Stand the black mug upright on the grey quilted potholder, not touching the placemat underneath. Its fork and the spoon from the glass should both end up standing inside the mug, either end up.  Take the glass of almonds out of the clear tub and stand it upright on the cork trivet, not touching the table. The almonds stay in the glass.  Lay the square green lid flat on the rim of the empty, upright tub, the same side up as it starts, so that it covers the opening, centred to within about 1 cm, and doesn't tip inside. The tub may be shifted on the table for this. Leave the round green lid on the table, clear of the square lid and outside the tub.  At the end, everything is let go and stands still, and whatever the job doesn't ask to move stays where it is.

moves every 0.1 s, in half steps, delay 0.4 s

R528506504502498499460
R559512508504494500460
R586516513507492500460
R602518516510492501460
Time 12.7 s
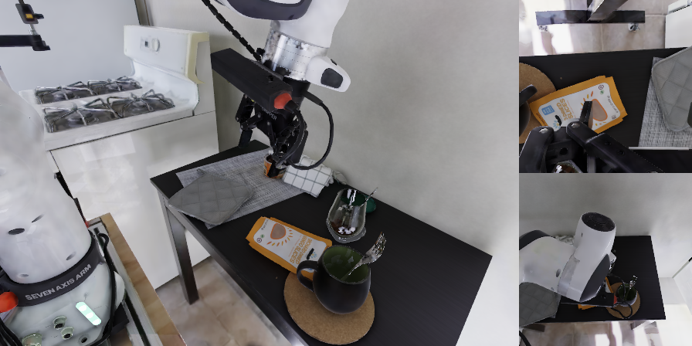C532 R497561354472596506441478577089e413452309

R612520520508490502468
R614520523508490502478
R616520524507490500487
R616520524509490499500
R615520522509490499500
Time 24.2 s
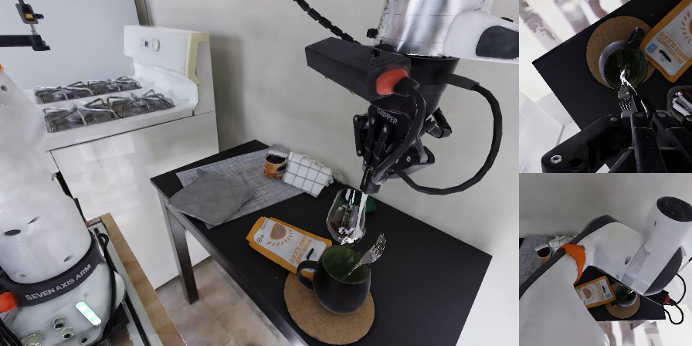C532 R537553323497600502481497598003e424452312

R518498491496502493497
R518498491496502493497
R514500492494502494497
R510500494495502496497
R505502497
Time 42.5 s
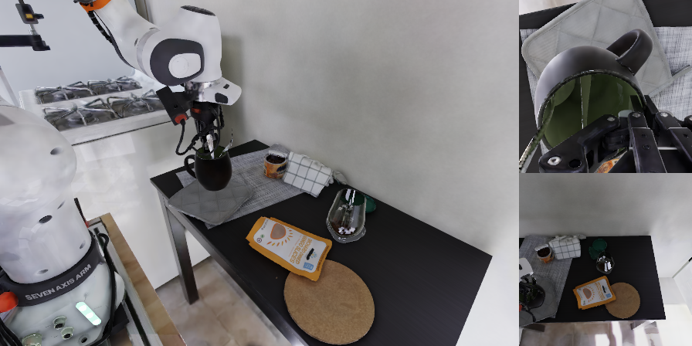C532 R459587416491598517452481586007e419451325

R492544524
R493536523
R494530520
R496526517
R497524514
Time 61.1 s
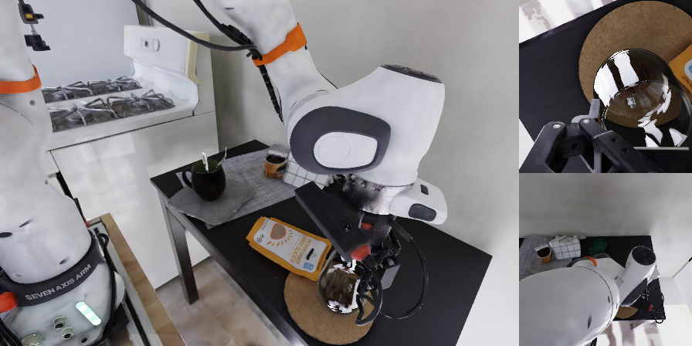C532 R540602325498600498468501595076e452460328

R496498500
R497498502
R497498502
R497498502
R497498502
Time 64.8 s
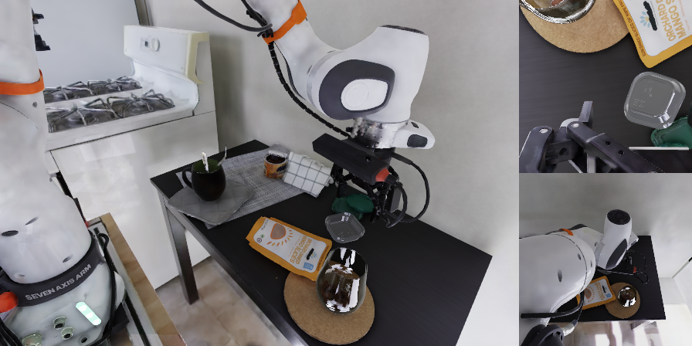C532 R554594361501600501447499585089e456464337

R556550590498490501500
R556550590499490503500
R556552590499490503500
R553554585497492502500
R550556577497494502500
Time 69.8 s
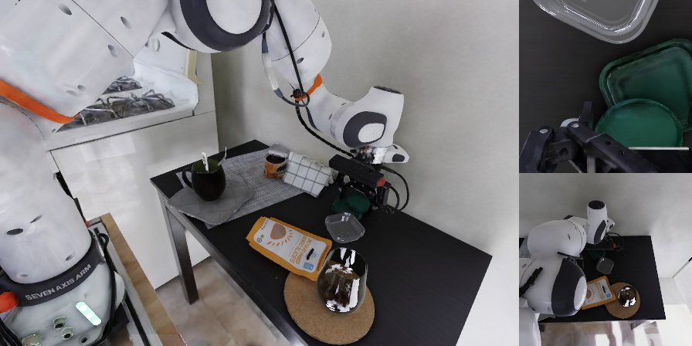C532 R572626399498600498437500577089e480499359

R507508507
R505506504
hold
hold
hold
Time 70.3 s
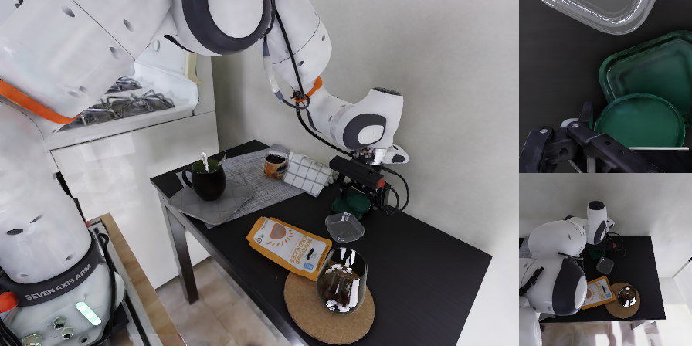C532 R574627400500600499437500578089e480500359

hold
hold
R496498500
R496498500
R497498499
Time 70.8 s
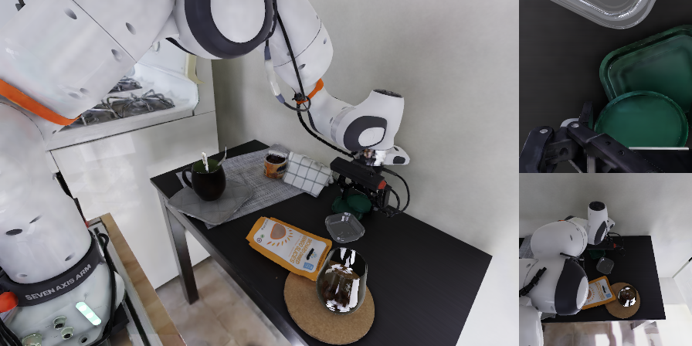C532 R574627400500600500437500577089e481501359

R496498498
R496498498
R496498498500500500475
R496498498500500500475
R496498498500500500477
R497502495498500501484
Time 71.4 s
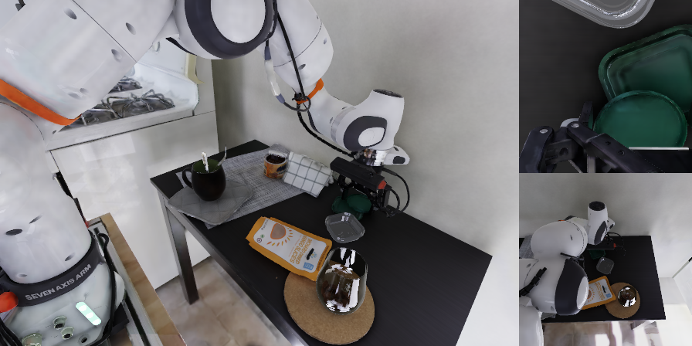C532 R574627401500600501437499577089e481501359

R497502495498500501484
R497500495498500501484
R498500497
R498500497
R498500497
R498500497
R498486497
R498470497
R498462497
R499454498
R497462499
R494474499
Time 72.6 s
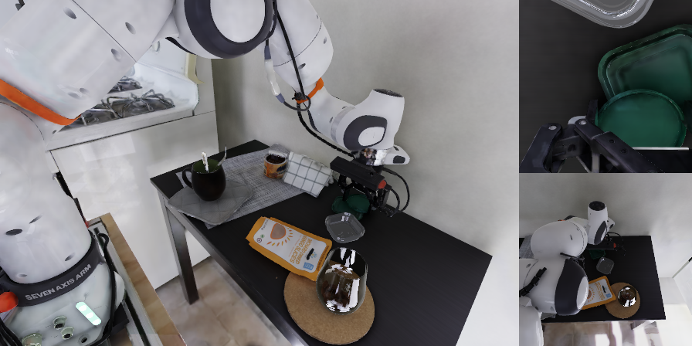C532 R574627401499600501437499577081e480500359

R494484499
R493490497
R494490499
R494490499
R496490500
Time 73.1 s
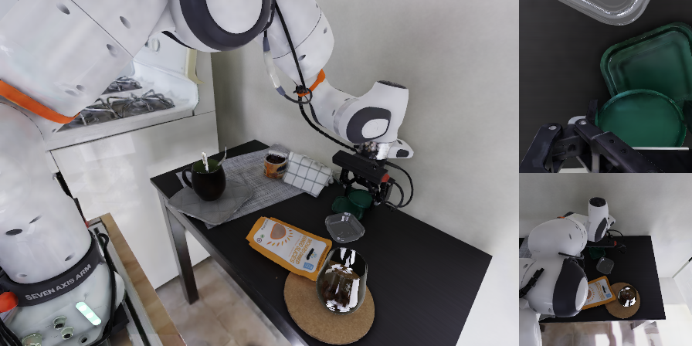C532 R575622401499600501437499578081e480498358

R497492499
R497494499
hold
hold
hold
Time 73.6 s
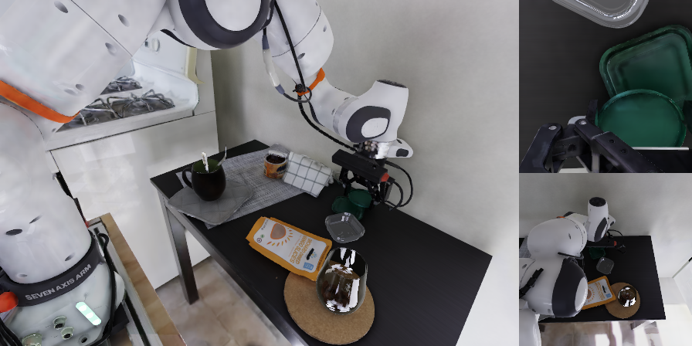C532 R574621401499600501437499577081e479497358

hold
hold
hold
hold
R521502477
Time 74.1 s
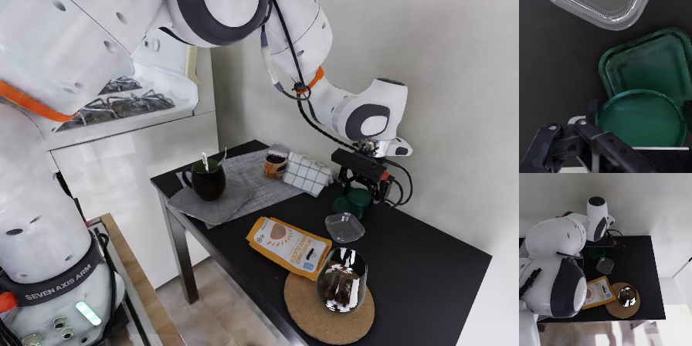C532 R574621400499600500436499577080e479497357

R539500452
R555500433
R564502425
R569502429
R566506440
R558512457
R549526472
R540536485
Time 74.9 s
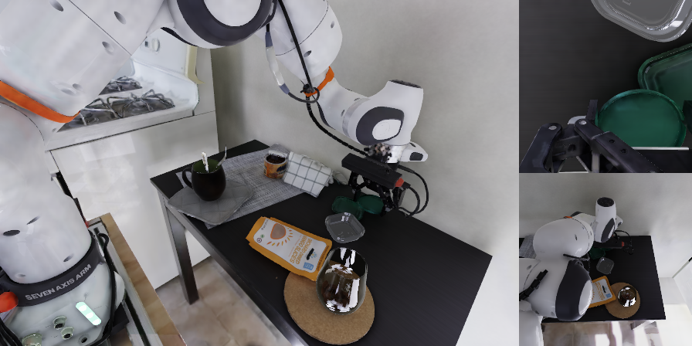C532 R580619388499600499437500578080e481497354

R535540492
R533538496
R531534497
R528526499
R525526503
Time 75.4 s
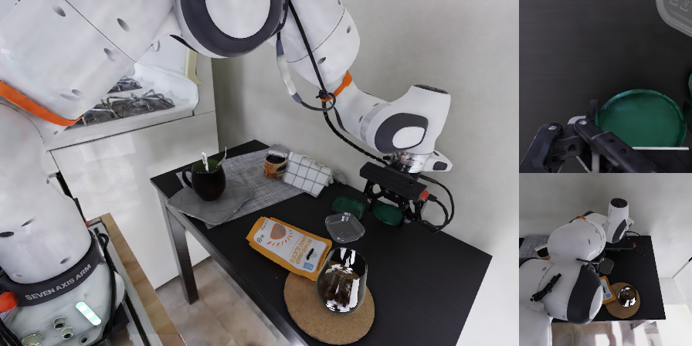C532 R586621380499600499437501578080e484500351

R523528507
R521530508
R520530509
R520524509
R521520508505498497490
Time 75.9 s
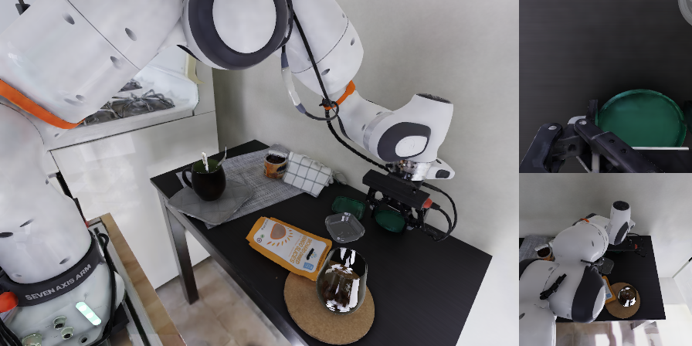C532 R588625378499600498437501578080e486503350

R522514510505498497490
R522514510505498497490
R522514510505498497490
R522514510505498497490
R520514509505500497490
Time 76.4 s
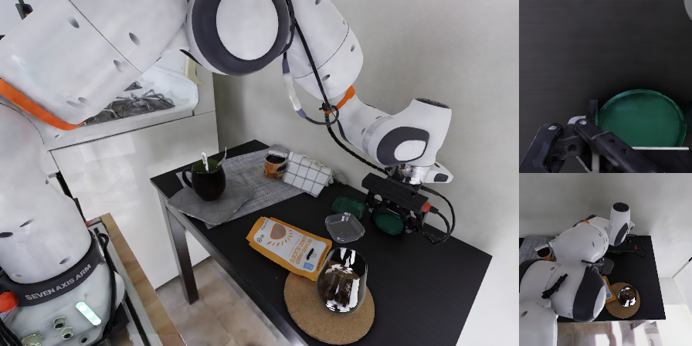C532 R587627378498600498437501577080e487505351

R514510508
R509506506
R503502505
R499500506
R498500504
R497500502
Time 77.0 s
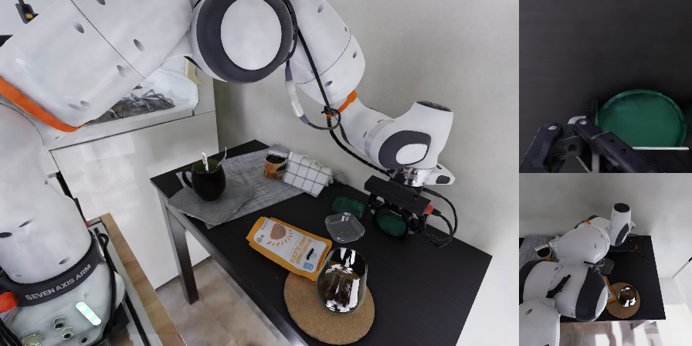C532 R590628379500600499436501577080e488507350

hold
hold
hold
hold
hold
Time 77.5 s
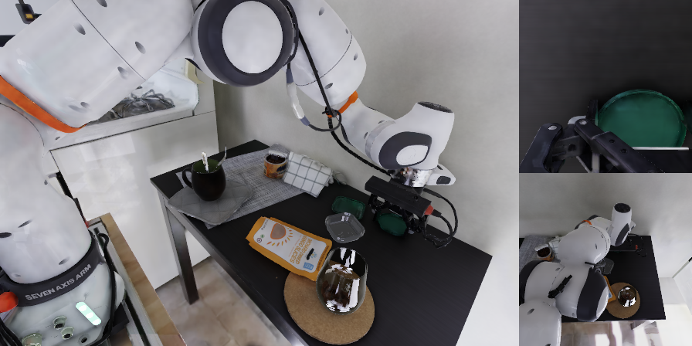C532 R590628379500600500437500577080e488508350

hold
hold
R497498499500500500514
R497498499500500500509
R497498499500500500509
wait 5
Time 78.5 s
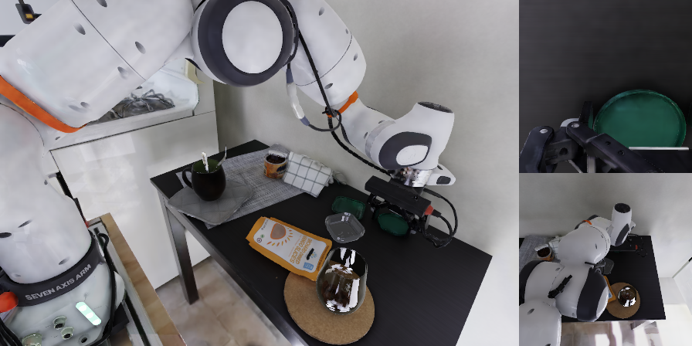C532 R590628379500600500437500577089e488507350

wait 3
R492480495
R489464490
R482424494500498500500
R476392499498496501500
R447406510499484503500
R418434516498474504500
R402466517496468505500
R395488521495466503500
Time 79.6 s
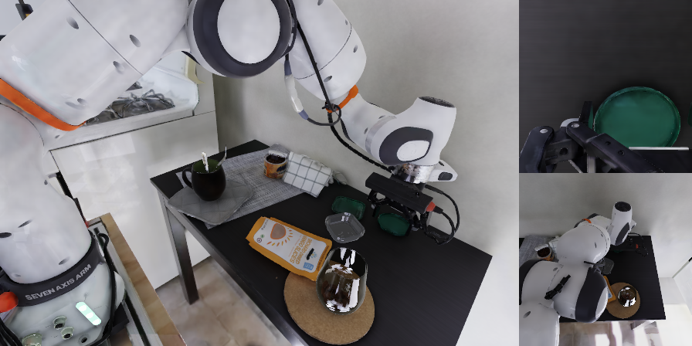C532 R590622380501600501436500577089e486502350

R397496520496464500500
R397496520496464500500
R405512517494466499500
R417522514496468498500
R440522507496476498500
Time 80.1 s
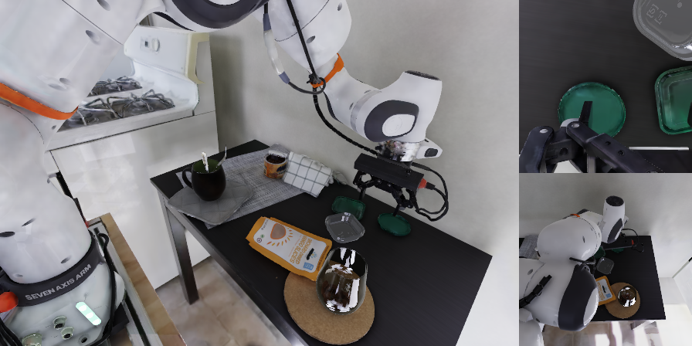C532 R576614385499600502423498564089e479490350

R467532497496486498500
R487534491496492498500
R502534492496496498500
R508536495
R511534498
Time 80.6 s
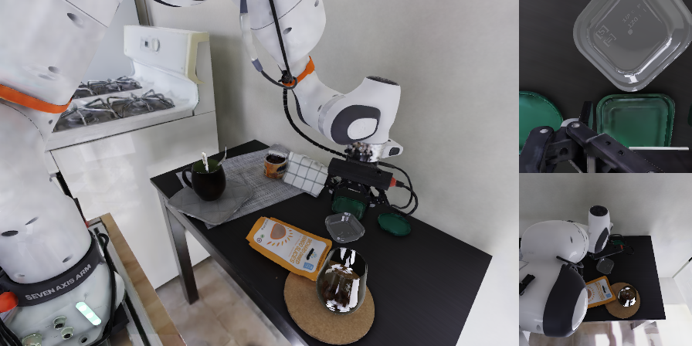C532 R561619390499600501414498550089e474484351

R513532499
R514528500
R514524500
R515524502
R515526502
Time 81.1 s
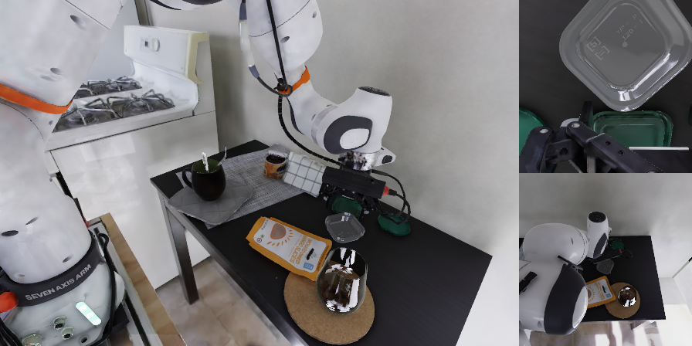C532 R560624388499600501413499550089e475485352

R517524504
R517520504
R518514506
R519510504
R519508504
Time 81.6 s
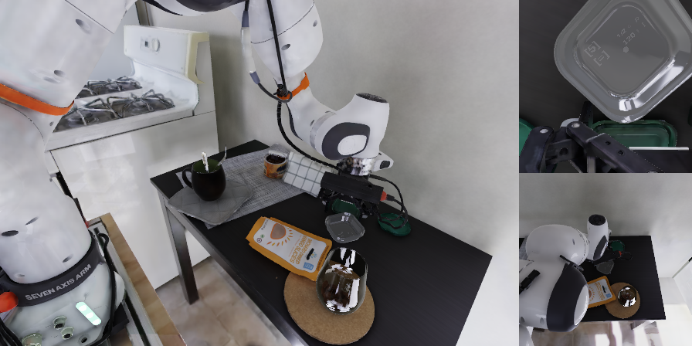C532 R559627388499600501413499550089e476487352

R519508504
R518508503
R514508503
R510506501
R504502500
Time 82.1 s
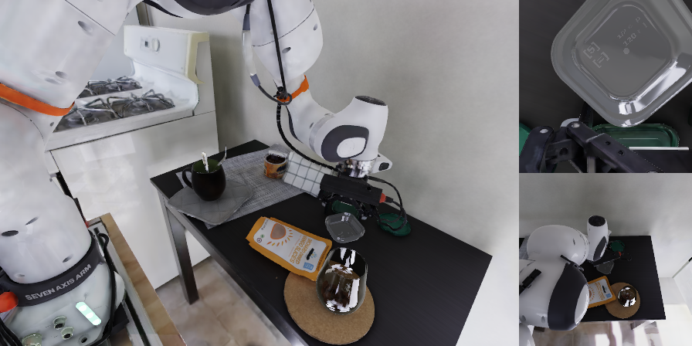C532 R560628388499600500413499549089e476488352

hold
hold
R496496500
R496498500
R494498499
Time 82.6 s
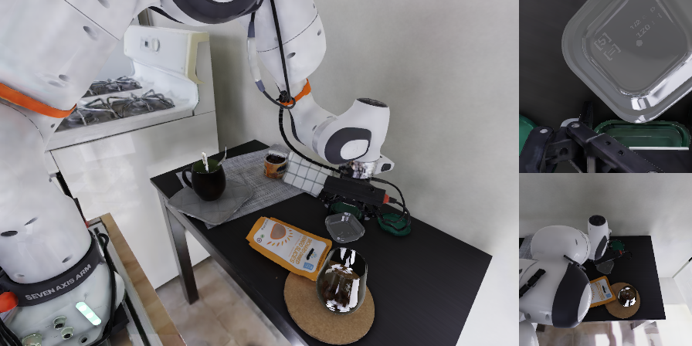C532 R562629389500600500412500548089e477490353

R496498498
R496498498
R496498498
R496498498
R498498501
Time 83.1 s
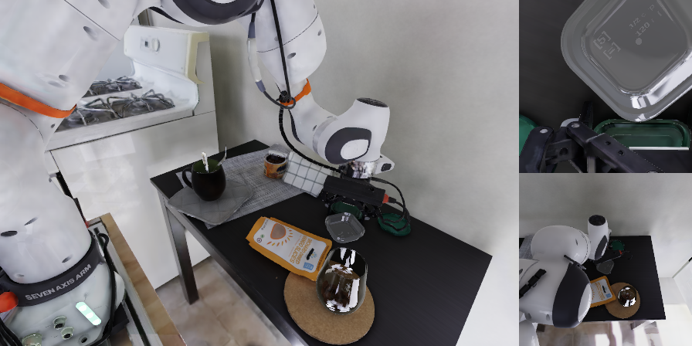C532 R562629389500600500413500549089e477490353

R500498504
R503498505
R505498508
R506500510
R507500512
R507502512
R507504512
R506506510
R505508508
R504508507
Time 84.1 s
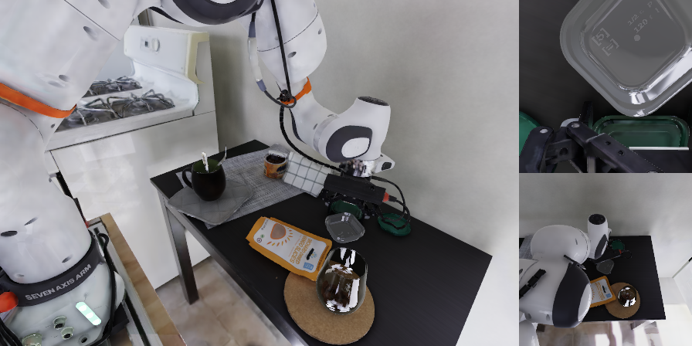C532 R562628390500600500413500549089e477490353

R503508505
R503506505
R502504503
hold
hold
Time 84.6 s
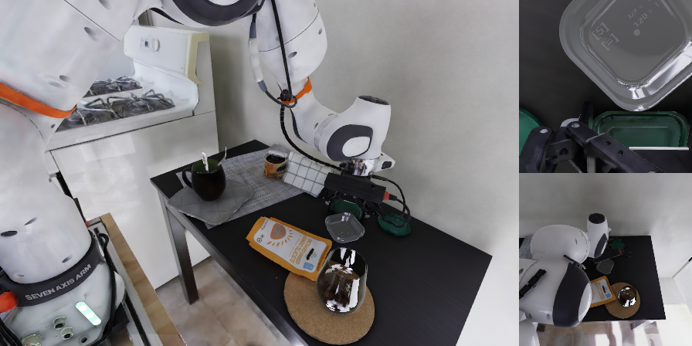C532 R563629391500600500413500549089e478490353

hold
hold
hold
hold
hold
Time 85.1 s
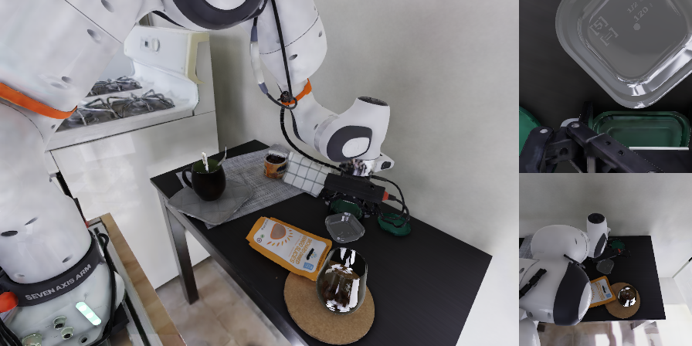C532 R563629391500600500413500549089e478491353

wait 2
R500500500500498500483
R500500500500498500483
R500500500500498500484
R499502498500498500485
R499500498500498500485
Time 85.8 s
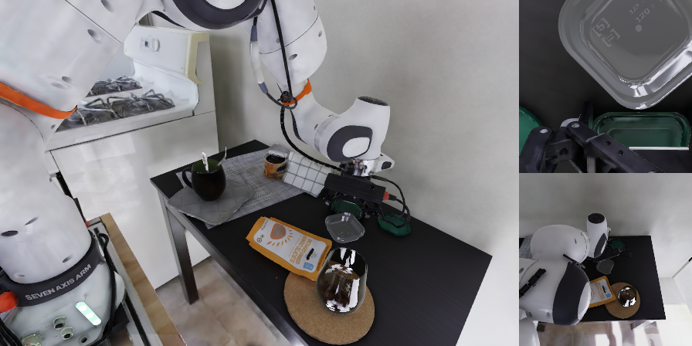C532 R563629391500600500413500549088e478491353

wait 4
R499484498500500500490
R499466498
R494426494501512502490
R488390489501522502490
R476396480503538501490
R460418471503548501490
R441452462503556501490
R432478455504560502490
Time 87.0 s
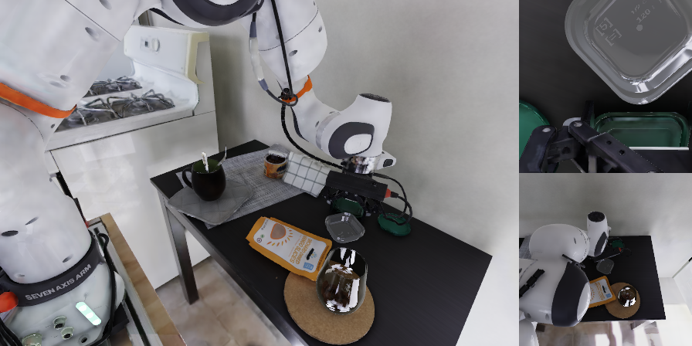C532 R564624390500600499414500551087e476488353

R429488455503562501490
R435488456504560500490
R449486471505544497490
R454484475505542497490
R458484479507540496490
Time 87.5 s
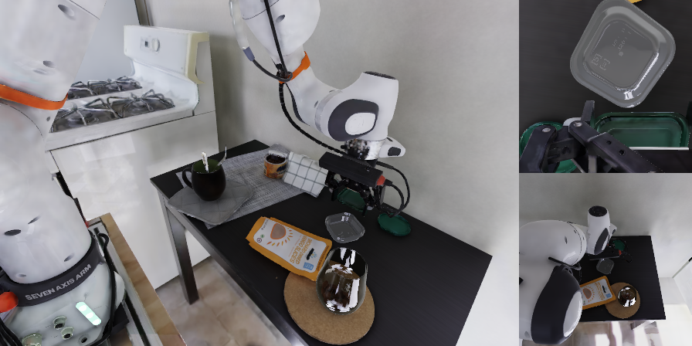C532 R559615383499600498433501574087e470479350

R461484479507540496490
R467486485505532497490
R469486489505528497490
R473486491505524497490
R474488493507524496490
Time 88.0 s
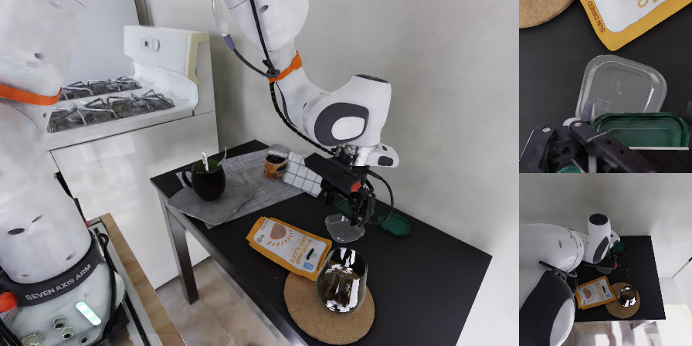C532 R552615377499600498453502588087e466475349

R474488493507524496490
R475488490507524496490
R476486492505524497490
R479486497506518499490
R483486503506514499490
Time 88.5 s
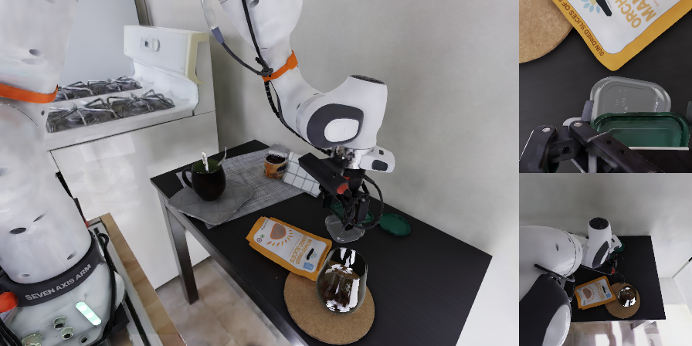C532 R549615373499600497464502593087e464473349

R487488506505510497490
R489490505505508497490
R489490505505508497490
R489490505505508497490
R490490504505506497490
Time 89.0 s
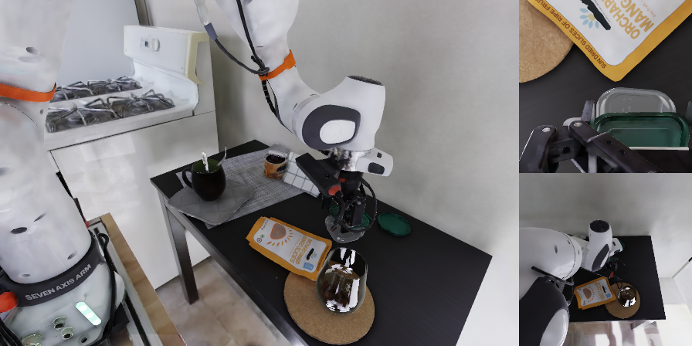C532 R547614372499600498471502596087e463472348

R493492504
R497494502
hold
hold
hold
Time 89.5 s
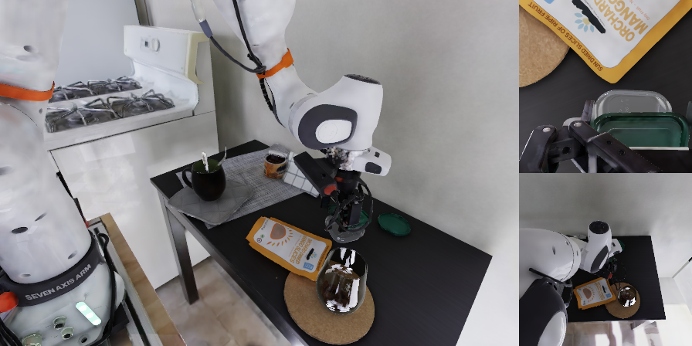C532 R546613372500600500474500596087e462471348

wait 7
R502516499500502500490
R501526497
R500532496500504500490
R500532496
R501528497
R500526500
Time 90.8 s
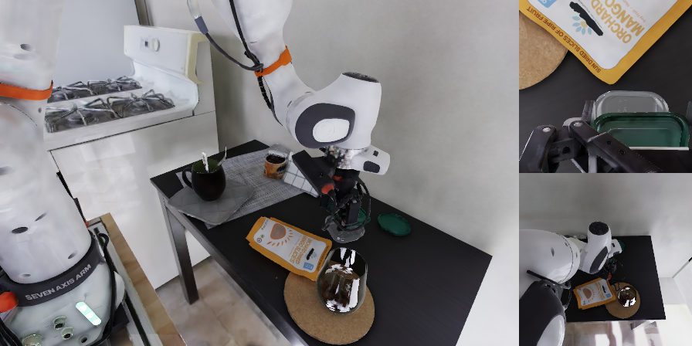C532 R546613372500600500475500597087e461470347

R501522502
R501522502
R502522503
R502518503
R502512503
